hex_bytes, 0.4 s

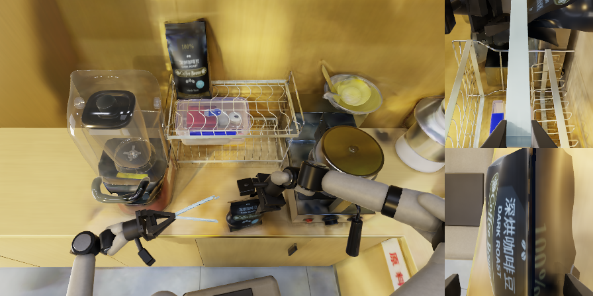R 110 771 294, -40 90 -17, -20 9 98, 59. L -144 761 247, 95 0 32, 0 100 0, 13. Base. Camera 916, 1 84 54, 100 -1 0

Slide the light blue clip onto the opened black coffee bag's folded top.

7FE8178007F27FF801560800800800800800800FFF800800800
